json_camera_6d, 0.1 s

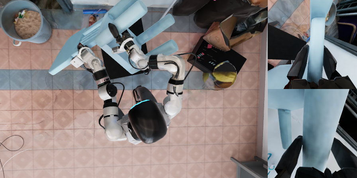R -82 -287 830, -57 -80 18, -56 22 -80, 65. L -275 -217 959, -41 -42 81, -61 -54 -58, 28. Camera 1801, 9 5 -99
{"right": {"position": [-0.082, -0.287, 0.830], "rotation": [-0.603, 0.555, 0.573, -0.559, 0.219, -0.800], "gripper": 0.065}, "left": {"position": [-0.275, -0.217, 0.959], "rotation": [-0.681, 0.732, 0.034, -0.607, -0.538, -0.584], "gripper": 0.028}}

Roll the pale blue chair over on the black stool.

{"right": {"position": [-0.085, -0.291, 0.818], "rotation": [-0.593, 0.536, 0.601, -0.567, 0.251, -0.784], "gripper": 0.024}, "left": {"position": [-0.267, -0.215, 0.978], "rotation": [-0.690, 0.721, 0.065, -0.635, -0.559, -0.533], "gripper": 0.000}}
